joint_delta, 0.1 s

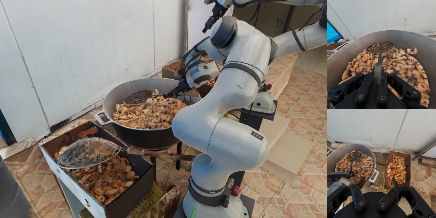R joints -3 -63 -7 -160 -3 126 -9, 350 -453 1095, 48 -1 -88, 2 -100 2, 88. L joints -95 47 36 -104 45 142 -108, 441 -127 770, 77 19 -62, 9 -98 -19, 23. Camera -87 839 1424, 41 -72 -56, -87 -50 0

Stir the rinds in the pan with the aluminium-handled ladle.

L521506506502500519497478
